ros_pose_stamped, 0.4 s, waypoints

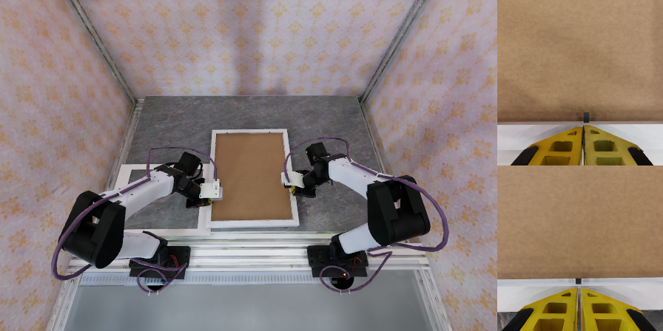R 232 -175 38, 1 42 -91, 100 -1 0, 0. L 194 150 40, 0 -42 -91, -100 -1 0, 0. Camera -112 3 852, 49 0 -87, 0 -100 0
right_pose: {position: {x: 0.2319, y: -0.1754, z: 0.0377}, orientation: {x: -0.692, y: -0.688, z: -0.155, w: 0.151}}
right_gripper: {position: 0.0000}
left_pose: {position: {x: 0.1945, y: 0.1502, z: 0.0397}, orientation: {x: 0.694, y: -0.687, z: 0.151, w: 0.153}}
left_gripper: {position: 0.0000}

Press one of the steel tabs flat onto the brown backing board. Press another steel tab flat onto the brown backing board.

right_pose: {position: {x: 0.2330, y: -0.1582, z: 0.0406}, orientation: {x: -0.697, y: -0.684, z: -0.147, w: 0.153}}
left_pose: {position: {x: 0.1886, y: 0.1523, z: 0.0308}, orientation: {x: 0.695, y: -0.688, z: 0.145, w: 0.149}}
